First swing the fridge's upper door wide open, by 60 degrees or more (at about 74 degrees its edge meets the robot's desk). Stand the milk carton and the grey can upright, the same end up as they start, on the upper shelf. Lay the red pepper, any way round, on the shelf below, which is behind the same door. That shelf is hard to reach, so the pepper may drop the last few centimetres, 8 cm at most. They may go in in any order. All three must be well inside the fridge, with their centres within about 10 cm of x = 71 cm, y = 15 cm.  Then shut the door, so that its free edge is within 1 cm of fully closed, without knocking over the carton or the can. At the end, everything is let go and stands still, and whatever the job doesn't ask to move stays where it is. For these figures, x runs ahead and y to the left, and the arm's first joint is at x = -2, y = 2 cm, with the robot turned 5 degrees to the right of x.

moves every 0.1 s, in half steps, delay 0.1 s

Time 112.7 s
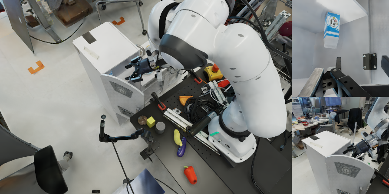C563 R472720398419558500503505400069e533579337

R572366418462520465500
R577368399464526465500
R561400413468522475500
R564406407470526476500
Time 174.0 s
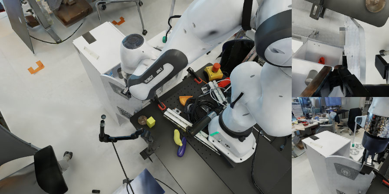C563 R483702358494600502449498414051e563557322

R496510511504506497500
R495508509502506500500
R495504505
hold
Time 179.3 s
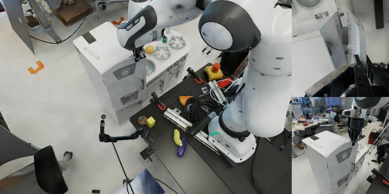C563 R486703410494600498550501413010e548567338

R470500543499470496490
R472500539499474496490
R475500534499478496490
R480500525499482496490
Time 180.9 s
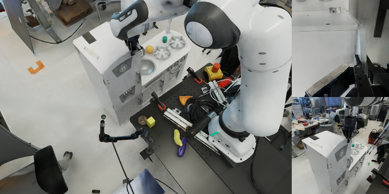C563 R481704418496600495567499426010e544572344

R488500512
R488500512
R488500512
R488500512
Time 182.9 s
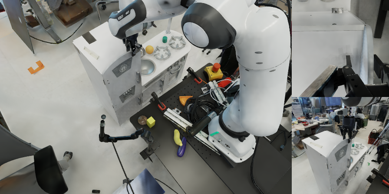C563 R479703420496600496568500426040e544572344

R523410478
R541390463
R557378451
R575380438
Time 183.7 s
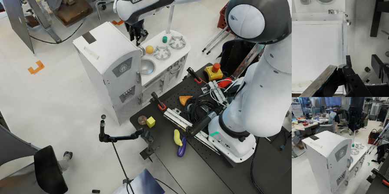C563 R488676414495600498568502426040e562559336

R525500476
R520506485
R517504489
R513500492
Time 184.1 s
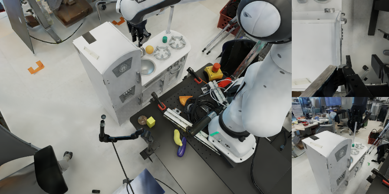C563 R490676411495600496568500426040e566558335

R509496495
R505494495
R502494498
R500496498
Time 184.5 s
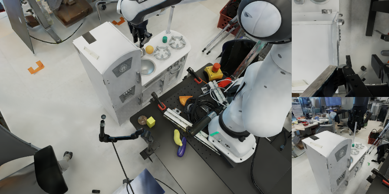C563 R491676411496600496568499426040e566558335

hold
hold
hold
hold
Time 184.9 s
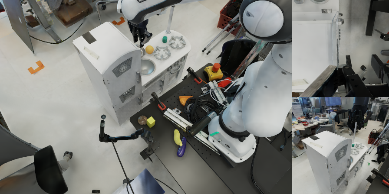C563 R491676410496600495568499426040e567558335

hold
hold
hold
hold
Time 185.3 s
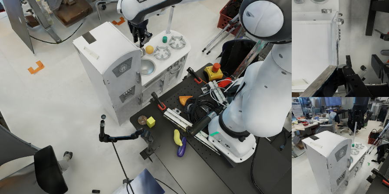C563 R491676410496600495568499426040e567558335

hold
hold
hold
hold
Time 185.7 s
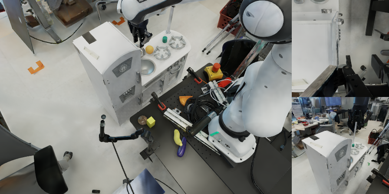C563 R491676410496600495568499426040e567558335

hold
hold
hold
hold
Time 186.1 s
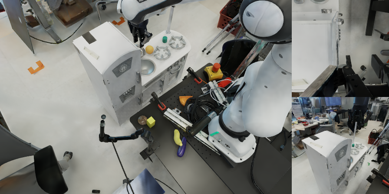C563 R491676410496600495568499426040e567558335

done
